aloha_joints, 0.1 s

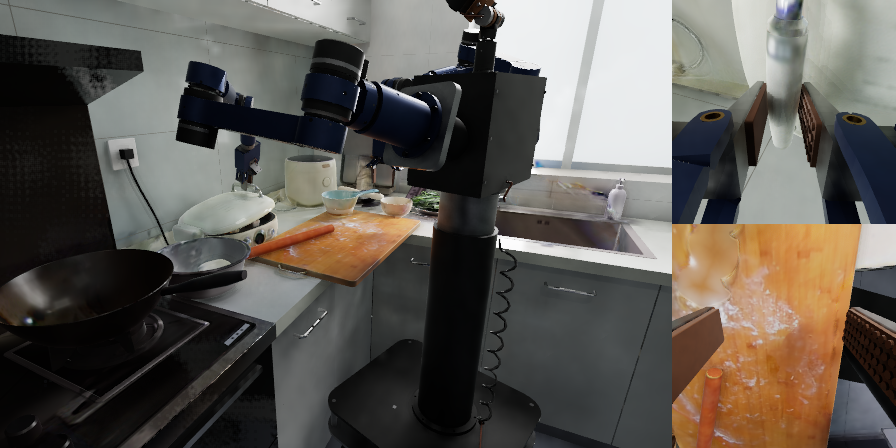R joints 14 47 -108 -75 -79 -25, 369 -202 188, 1 0 -100, -97 -24 0, 71. L joints -2 59 -57 86 -48 -60, 703 165 191, 51 -24 -83, -18 91 -37, 20. Camera -453 883 490, 66 -68 -32, -71 -70 0
[-0.036, 1.024, -0.986, 1.506, -0.835, -1.048, 0.26, 0.243, 0.812, -1.881, -1.302, -1.380, -0.433, 0.95]

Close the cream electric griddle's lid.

[-0.038, 1.090, -0.923, 1.534, -0.873, -1.049, 0.21, 0.243, 0.812, -1.881, -1.302, -1.380, -0.433, 0.96]
